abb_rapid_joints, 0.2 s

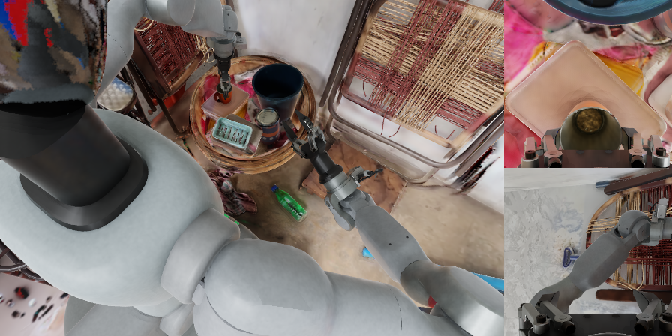R joints -2 37 -72 88 135 -24 -66, 434 -27 519, 22 89 40, 9 39 -92, 86. L joints 144 77 -27 -44 -112 29 48, 594 359 253, -6 5 -100, -68 -73 0, 63. Camera -28 -249 1122, 40 30 -86, 60 -80 0
T_ROB_R: MoveAbsJ [-2.3,36.8,-71.6,88.4,134.6,-24.1,-66.3], vmax, fine, tool0;
T_ROB_R: g_MoveTo 86.1;
T_ROB_L: MoveAbsJ [144.2,77.4,-26.8,-44.4,-111.5,28.6,47.5], vmax, fine, tool0;
T_ROB_L: g_MoveTo 63.1;

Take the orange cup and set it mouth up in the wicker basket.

T_ROB_R: g_MoveTo 87.0;
T_ROB_L: MoveAbsJ [145.2,77.4,-27.0,-43.4,-111.6,28.6,47.6], vmax, fine, tool0;
T_ROB_L: g_MoveTo 21.8;
